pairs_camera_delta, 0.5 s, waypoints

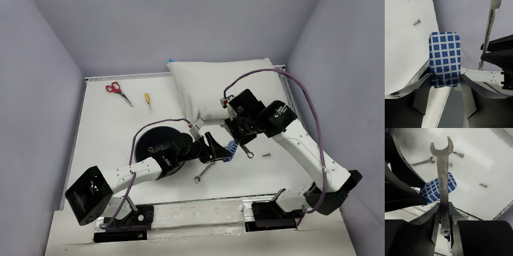R 164 40 778, -21 14 97, 83 -50 26, 14. L 119 99 823, 91 -17 38, 31 -35 -89, 51. Camera 969, -1 -47 -88

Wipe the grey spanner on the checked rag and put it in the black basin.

R: rotation rx=+0.0 ry=-0.2 rz=+0.3 grip=-14 | L: position x=+11 y=-4 z=-12 rotation rx=+0.9 ry=+2.2 rz=+1.1 grip=-40
